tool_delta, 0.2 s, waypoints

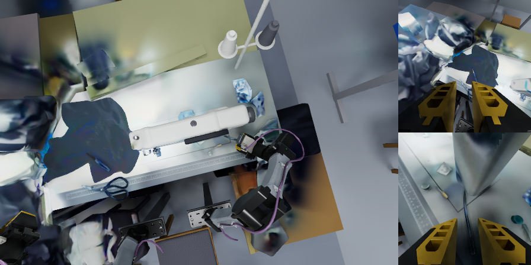R 181 903 30, -64 67 38, 42 -10 90, 30. L -484 552 -188, -45 70 55, 78 0 63, 22. Camera 952, 0 100 8, 100 0 0

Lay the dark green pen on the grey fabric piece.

R501501504499508501500 L500500500500500500501
